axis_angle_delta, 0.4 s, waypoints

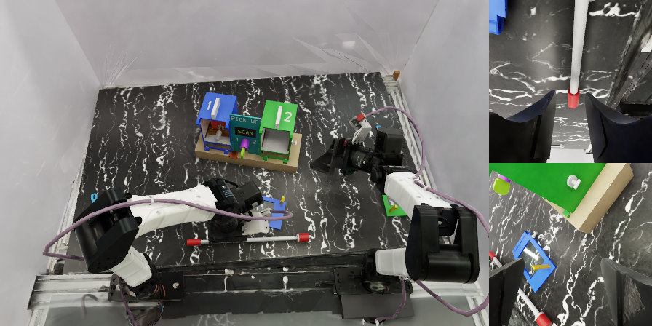R 312 -199 131, 59 69 -42, 41 -70 -58, 89. L 129 112 58, 4 -2 -100, -100 -5 -4, 31. Camera -184 18 967, 51 1 -86, -2 -100 -3

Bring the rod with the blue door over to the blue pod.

right position: 0.1 0.0 -0.1; rotation: -0.60 0.76 0.25 0.4; gripper: 8.9
left position: -0.4 0.2 -0.1; rotation: 0.56 0.68 -0.48 3.4; gripper: 3.1
